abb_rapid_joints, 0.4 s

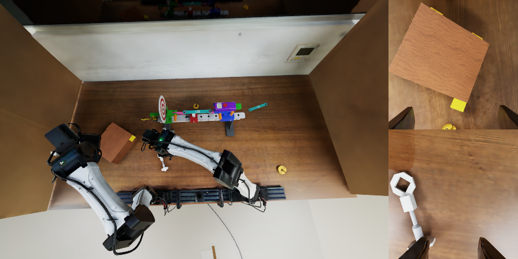R joints 62 125 113 -73 4 59, 218 146 119, 8 4 -100, 9 -100 -4, 34. L joints 40 68 80 -68 0 -46, 219 433 291, 41 36 -84, 91 -13 39, 58. Camera 40 22 909, 35 0 -94, -3 -100 -1
T_ROB_R: MoveAbsJ [62.3,125.5,112.7,-72.9,3.6,59.0], vmax, fine, tool0;
T_ROB_R: g_MoveTo 34.5;
T_ROB_L: MoveAbsJ [39.9,68.2,80.0,-68.2,-0.1,-46.1], vmax, fine, tool0;
T_ROB_L: g_MoveTo 57.6;

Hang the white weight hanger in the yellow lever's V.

T_ROB_R: MoveAbsJ [66.3,146.1,139.3,-81.8,1.1,48.1], vmax, fine, tool0;
T_ROB_R: g_MoveTo 34.4;
T_ROB_L: MoveAbsJ [40.0,68.4,80.0,-68.2,0.0,-46.1], vmax, fine, tool0;
T_ROB_L: g_MoveTo 57.9;
